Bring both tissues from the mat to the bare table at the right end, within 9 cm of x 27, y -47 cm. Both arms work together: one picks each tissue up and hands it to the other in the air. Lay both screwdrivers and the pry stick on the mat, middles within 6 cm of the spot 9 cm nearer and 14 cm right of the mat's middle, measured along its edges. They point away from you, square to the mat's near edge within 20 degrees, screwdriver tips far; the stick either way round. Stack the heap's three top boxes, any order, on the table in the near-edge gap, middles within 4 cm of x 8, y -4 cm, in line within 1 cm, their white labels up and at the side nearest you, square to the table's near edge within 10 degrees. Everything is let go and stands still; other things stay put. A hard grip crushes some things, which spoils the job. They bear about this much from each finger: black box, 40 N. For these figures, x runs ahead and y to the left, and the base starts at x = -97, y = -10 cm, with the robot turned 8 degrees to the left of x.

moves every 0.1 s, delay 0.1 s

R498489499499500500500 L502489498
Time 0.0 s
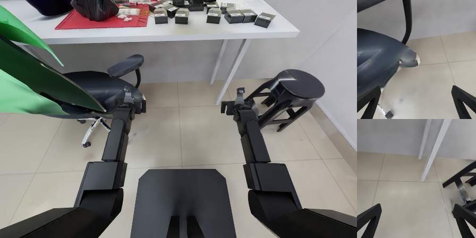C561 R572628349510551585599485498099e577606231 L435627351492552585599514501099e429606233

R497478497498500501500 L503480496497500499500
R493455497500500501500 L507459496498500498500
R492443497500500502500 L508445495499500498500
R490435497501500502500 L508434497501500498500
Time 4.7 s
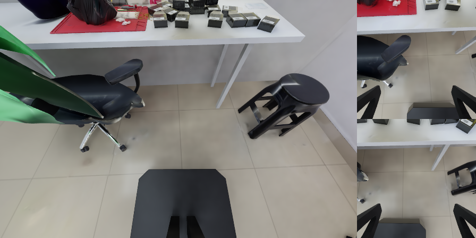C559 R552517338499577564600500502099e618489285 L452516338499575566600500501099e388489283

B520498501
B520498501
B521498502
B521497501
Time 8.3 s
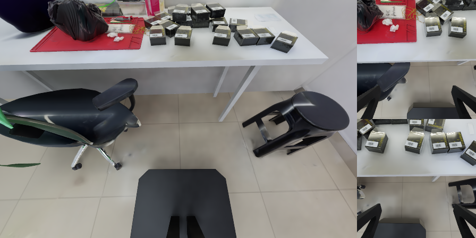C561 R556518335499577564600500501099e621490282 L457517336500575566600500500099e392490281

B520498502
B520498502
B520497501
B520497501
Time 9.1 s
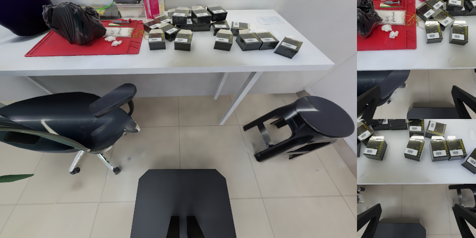C561 R555516335499577564600500501099e620488282 L455514336500575566600500500099e390487281

B520498501
B520497501
B520497501
B521497501
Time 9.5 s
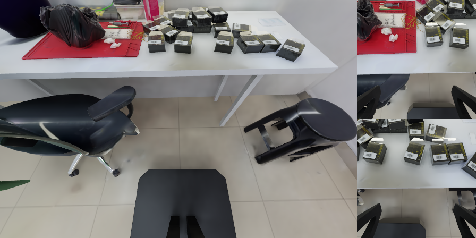C562 R554519334499577564600500502099e619490281 L454517334499575566600500501099e390490279

B521498502
B521498502
B520498501
B520498501
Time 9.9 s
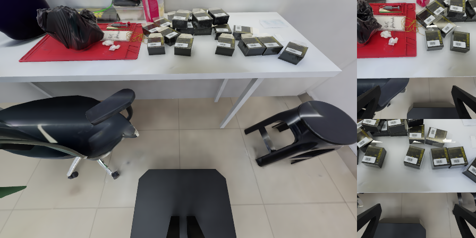C561 R554521333500577564600500500099e619492279 L455519335501575566600500498099e389492282

B520498501
B520498501
B520497501
B520497501
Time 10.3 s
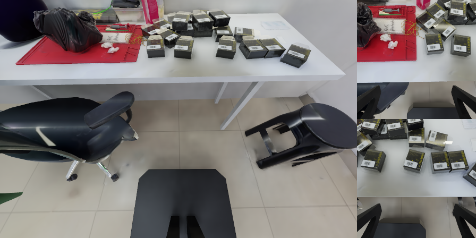C560 R558518336499577564600500502099e624490283 L458517336499575566600500501099e394490281

B520497501
B520498501
B520498501
B520498501
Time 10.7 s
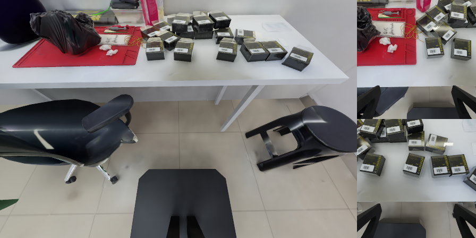C561 R557521334499577564600500503099e623493282 L457520333499575566600500501099e393493278

B520498502
B520498501
B520497501
B520497502
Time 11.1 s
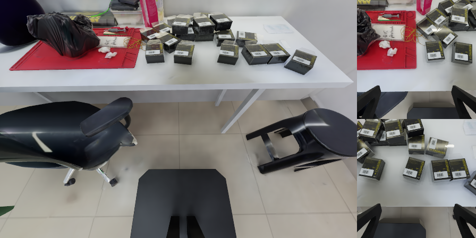C561 R550520336498577563600500503099e616492285 L450519335499575566600500502099e386492280

B521497501
B521498501
B521498501
B520498501
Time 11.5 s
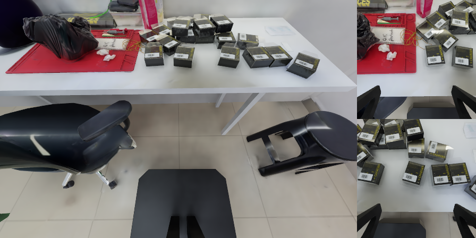C560 R555513335500577564600500501099e619484281 L455511336500575566600500500099e390484282

B520498501
B520498501
B520497501
B520497501
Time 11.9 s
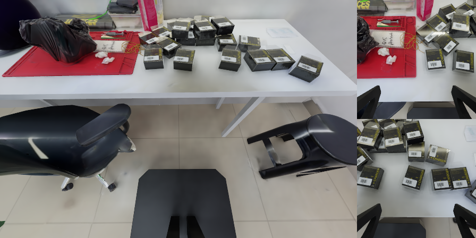C561 R556520335499577564600500501099e621492282 L456519336500575566600500500099e392492281

B520497501
B520498501
B520498502
B520498502
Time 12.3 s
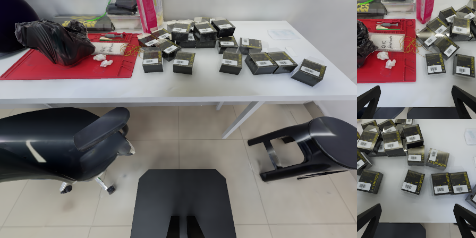C561 R554518335499577564600500501099e620490283 L454517336500575566600500500099e390490281

B520498501
B520498501
B520497501
B520497501
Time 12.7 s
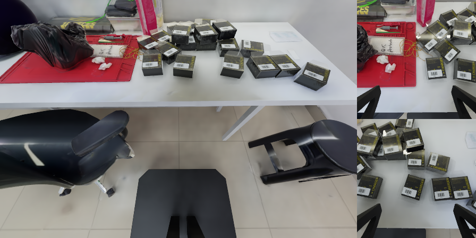C561 R554517336499577564600500502099e620489284 L455516336499575566600500501099e391489281

B520497501
B521498501
B521498501
B521498501
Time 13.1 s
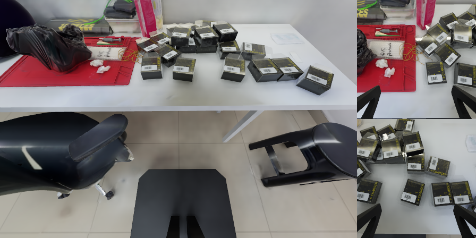C561 R554520336499577564600500502099e619491283 L454518336500575566600500500099e390491281

B520498501
B520498501
B520498501
B520497501
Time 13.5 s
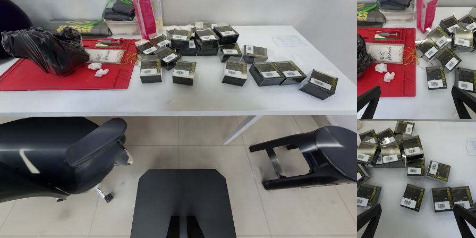C560 R556519335499577564600500502099e621491282 L456518335500575566600500500099e392491281

B520497502
B520497502
B520498501
B520498501
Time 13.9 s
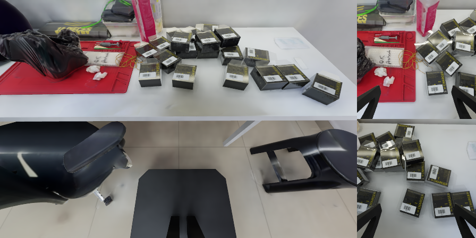C561 R555517335500577564600500501099e620489282 L455516335500575566600500500099e391489281

B520498501
B520498501
B520498501
B520497501
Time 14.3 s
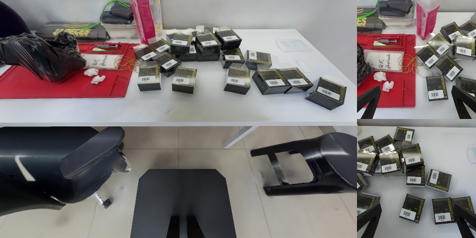C561 R557520333499577564600500502099e622492280 L457519333499575566600500501099e393492278

B520497501
B520497501
B520498501
B520498501
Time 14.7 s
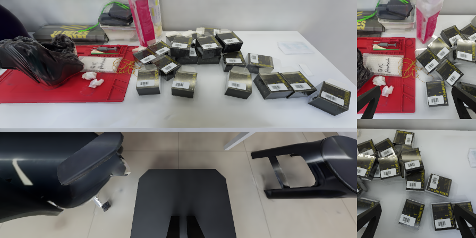C561 R554522333499577564600500502099e620493280 L454520332499575566600500501099e390493278

B520498501
B521498502
B521498502
B521498501
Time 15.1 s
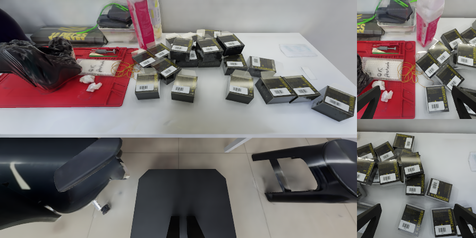C561 R556519336499577564600500502099e621490284 L456517335499575566600500501099e392490280

B520497501
B520497501
B520497501
B520498501
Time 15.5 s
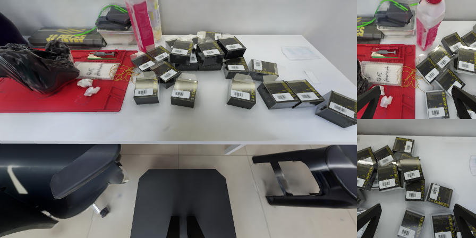C561 R554518334499577564600500502099e620490282 L455517334500575566600500500099e390490280

B520498501
B520498501
B520498501
B520498501
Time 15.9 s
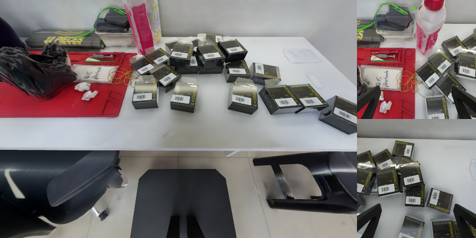C561 R559516335499577564600500502099e624488283 L459515335499575566600500501099e395488280

B520498502
B515498501
B510498501
B506498501
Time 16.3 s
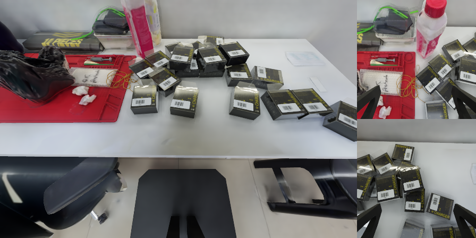C561 R550521335499577564600500502099e616493282 L451520335500575566600500500099e386493280

hold
hold
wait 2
R499501498504498499500 L498503498498504501500
R497501496507495498500 L496507496497508503500
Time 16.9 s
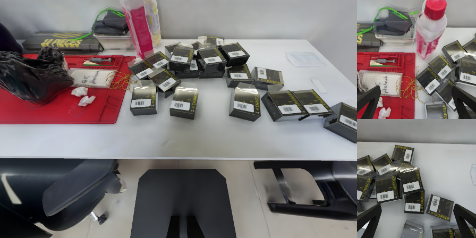C561 R550521335499576565600500501099e616493281 L451520334500576565600501499099e386493279

R494504492510491496500 L489512493496511503500
R494507489512489496500e510506491 L484520490494513504500e475513474
R495508486512488496500e513507488 L483520490495514504500e475508469
R496506484514487494500 L483517488496516507500
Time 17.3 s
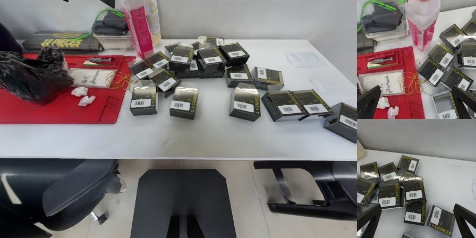C561 R548521334494565576599495512099e618496281 L449525332507581559598506479099e380498274

R494506485515487495500 L485516486495516506494
R494511485513488495500 L485518488495515505494
R494509485513488495494 L484521489494515505494e486503474
R495510485512488495494 L483521490494514506500e488500475
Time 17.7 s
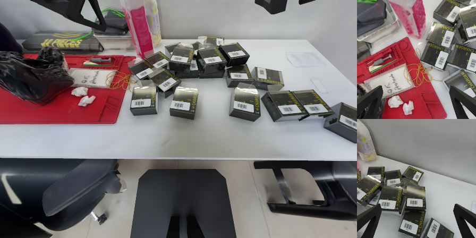C561 R545520331483546587595483527098e622501277 L446532326514585550587514452093e373500264

R496512485512488495495 L479518493495512507500
R495510486513488495500 L482514493495514505500
R496511485512489495500 L482517492494514505495
R496511486512489495500e514522483 L481519493494513506495
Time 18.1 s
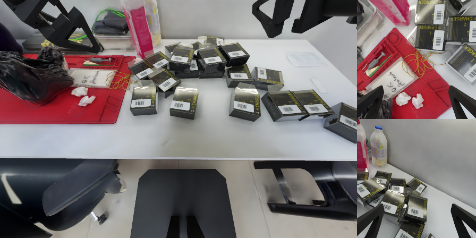C561 R542521327470527592588470538092e627507272 L441538322517590541569518430090e369501257

R495511486512489495500e514522481 L482523492493513506495
R497510488512490497500 L482523492493513506500e497498492
R495505487513489496495 L482523492493513506500e498497493
R497510488512490495495 L482518493494513506500
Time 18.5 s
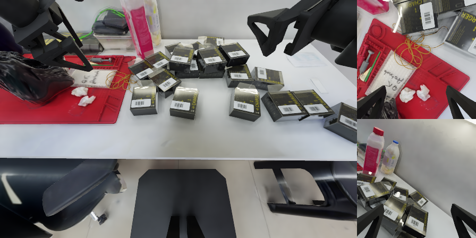C561 R538523323455509589578456544091e632514266 L436548317516595527548517414084e368502254

R498510490512490495500 L484515494495514505490
R498511491511490495500 L482519493494514506490
R501509495513492496500 L483521492494514506495
R500510496513492496500 L483523492494513506500e502496503
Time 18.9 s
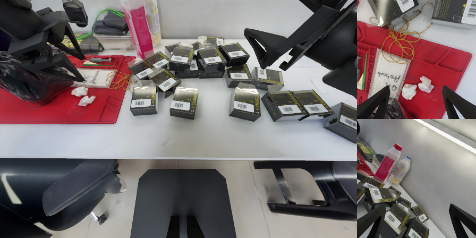C561 R534523317439492579567441546087e635516260 L432553314513598517523514404073e368502254

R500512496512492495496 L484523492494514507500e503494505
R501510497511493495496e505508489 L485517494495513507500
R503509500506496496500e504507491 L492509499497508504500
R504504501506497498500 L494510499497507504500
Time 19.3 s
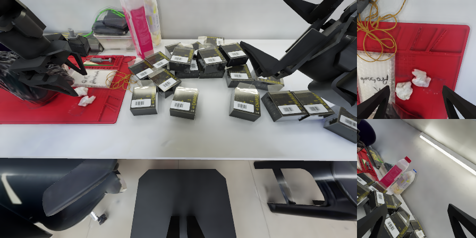C561 R532526314428483567557430544083e636518257 L427561309508599507502507400073e369501255

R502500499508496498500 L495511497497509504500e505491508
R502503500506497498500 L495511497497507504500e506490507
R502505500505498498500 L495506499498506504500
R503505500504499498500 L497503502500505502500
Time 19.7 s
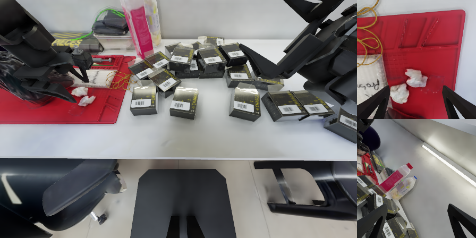C561 R531525312423477560552425539083e636520256 L424565307504600501491502400073e370499257

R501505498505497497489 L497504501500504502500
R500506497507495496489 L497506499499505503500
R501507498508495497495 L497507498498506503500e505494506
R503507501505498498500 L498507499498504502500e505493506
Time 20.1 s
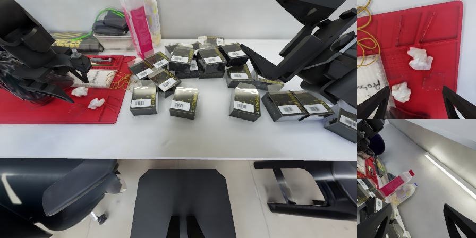C561 R529525310418474550547419535071e636520256 L423566307501600501484501401073e371499258

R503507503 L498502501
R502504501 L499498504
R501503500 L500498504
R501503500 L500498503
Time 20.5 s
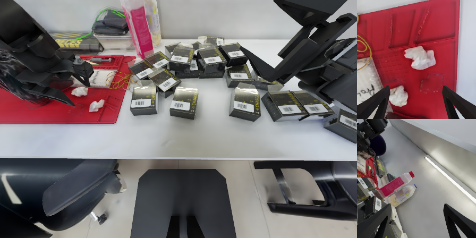C561 R530526311417473549546417533071e636520257 L423568306500600499482499402073e371498259

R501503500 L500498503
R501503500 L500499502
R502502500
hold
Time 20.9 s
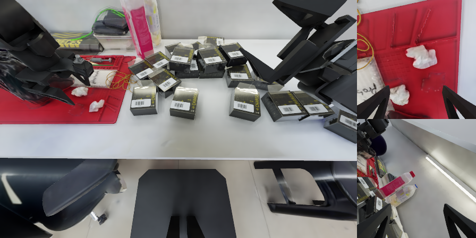C561 R530527310417474549546417533071e636520257 L423567307500600499482499402073e372497260

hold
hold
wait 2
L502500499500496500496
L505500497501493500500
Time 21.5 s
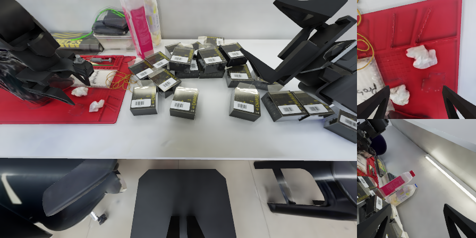C561 R530527311417474549546417533071e636520256 L423567307500600500483500401073e372497260

L509501491500489499500
L512502486499488499500
L508502486498494500500
L508502486498495498500
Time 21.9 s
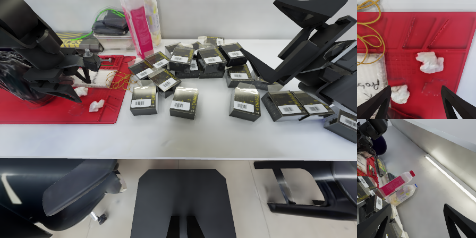C561 R530527311417474549546417533071e636520256 L425567308499600502500502400069e372497259

L507502488499492499500
L507502486499492499500
L506502486499494499500
L505502486498494498500
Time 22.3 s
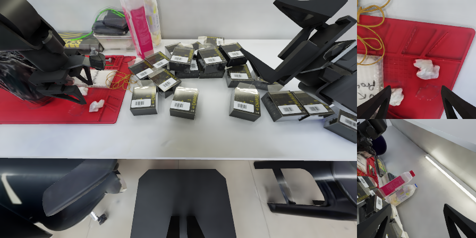C561 R530527311417474549546417533071e636520256 L428567307499600503511503401069e372496259

L505502487498493498500
L503502489499496499500
L502502490
L500502491
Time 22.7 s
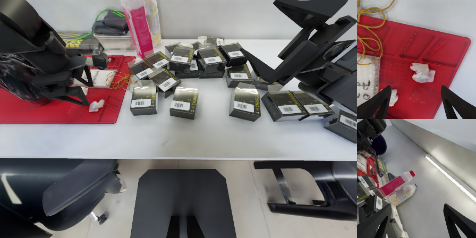C561 R530527311417474549546417533071e636520256 L430567305499600503519503402069e371496258

L499502492
L499502492
L499502492
L500501494
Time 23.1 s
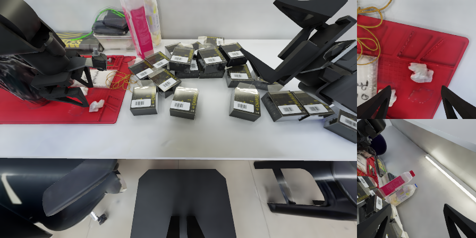C561 R530527311417474549546417533071e636520256 L430567304500600502519502402069e371497258

L501500497
hold
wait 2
L500503499499500500495
L500506499499500500495
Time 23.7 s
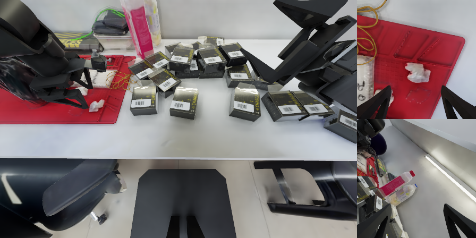C561 R530527311417474549546417533071e636520256 L430567303500600502518502402068e371497257

L500509499499501500494
L500510498
L499512498
L500513497
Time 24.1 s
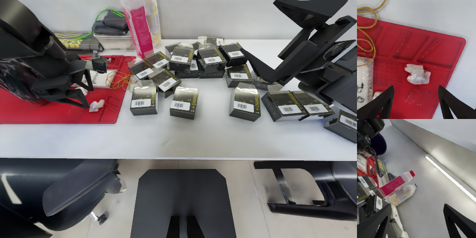C561 R530527311417474549546417533071e636520256 L430568303501600502518502402061e371497258

L500512497
L500512497
L500511498
L500512497
